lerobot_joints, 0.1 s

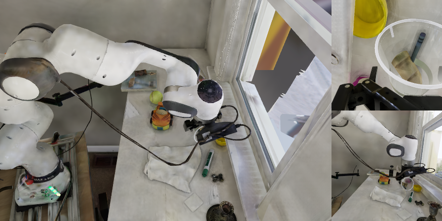R joints -31 14 18 -112 27 130 -120, 635 -70 39, 22 37 -90, -98 4 -22, 88. Camera 300 -603 742, 22 67 -71, 95 -32 0
{"j1.pos": -30.9, "j2.pos": 14.0, "j3.pos": 18.4, "j4.pos": -111.7, "j5.pos": 27.3, "j6.pos": 130.4, "j7.pos": -120.1, "grip.pos": 100}

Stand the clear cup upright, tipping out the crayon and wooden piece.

{"j1.pos": -30.6, "j2.pos": 13.2, "j3.pos": 18.5, "j4.pos": -113.1, "j5.pos": 27.2, "j6.pos": 131.3, "j7.pos": -120.0, "grip.pos": 100}
